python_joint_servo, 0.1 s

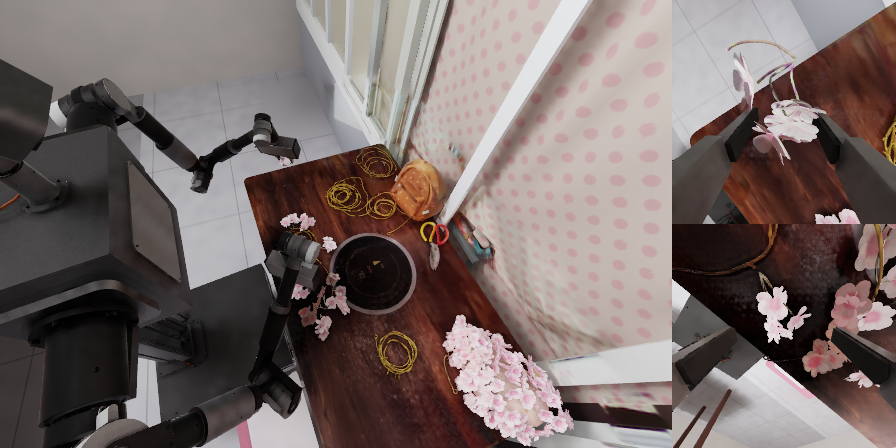R joints 126 -95 -123 -97 20 130 -2, 328 -97 80, -2 0 -100, 71 -70 -1, 82. L joints -103 -84 121 -120 10 125 -77, 460 419 108, 20 28 -94, 81 -59 0, 46. Camera 315 -433 971, 21 48 -85, 92 -40 0
right.servo_j([2.206, -1.663, -2.147, -1.685, 0.357, 2.263, -0.035])
right.gripper.move(0.082)
left.servo_j([-1.797, -1.462, 2.105, -2.092, 0.174, 2.183, -1.343])
left.gripper.move(0.046)

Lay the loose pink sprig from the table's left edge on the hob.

left.gripper.move(0.037)
